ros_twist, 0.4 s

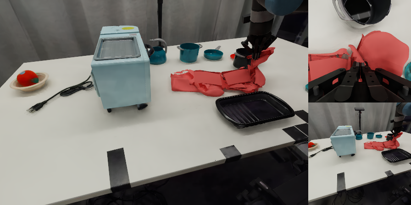R 602 -256 121, -3 -27 -96, -47 -85 25, 1. Camera 150 406 405, 73 -28 -63, -38 -92 -3

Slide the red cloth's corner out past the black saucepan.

twist: {linear: {x: -0.015, y: -0.024, z: -0.007}, angular: {x: 0.00, y: 0.00, z: 0.00}}
gripper: {position: 0.000}
